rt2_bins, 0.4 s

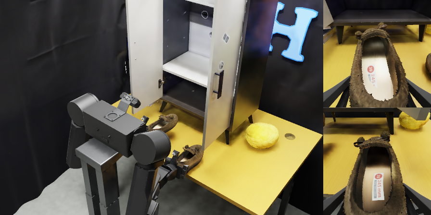R 440 -113 64, 94 7 -33, 7 -100 0, 76. L 492 123 134, 95 -4 -30, -4 -100 0, 76. Base. Camera -697 -937 1379, 63 53 -56, 64 -77 0

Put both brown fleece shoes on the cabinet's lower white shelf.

0 128 128 128 128 128 128 161 128 128 128 128 128 128 166 128 144 128
